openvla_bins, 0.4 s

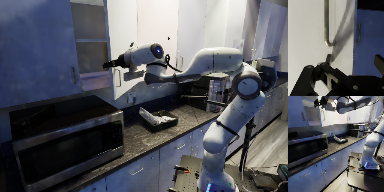R -193 -170 972, -74 7 67, -63 27 -73, 87. Camera 999, 0 -95 -32

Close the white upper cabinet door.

70 116 166 132 105 128 254
